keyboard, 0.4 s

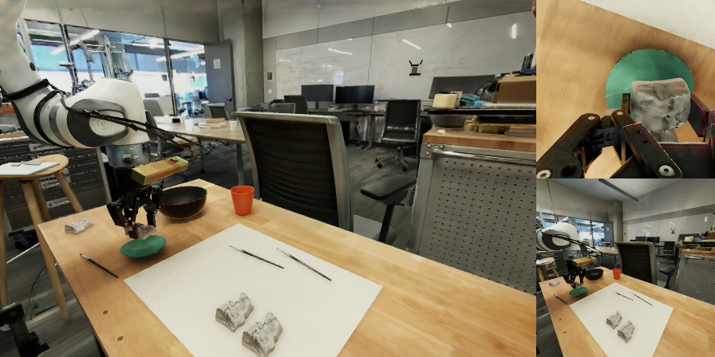R -316 318 586, 0 100 -1, -38 -1 -92, 49. Camera 387, -1 31 95, 100 2 0

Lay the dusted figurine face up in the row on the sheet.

> d48 f7 s29 e25 x40
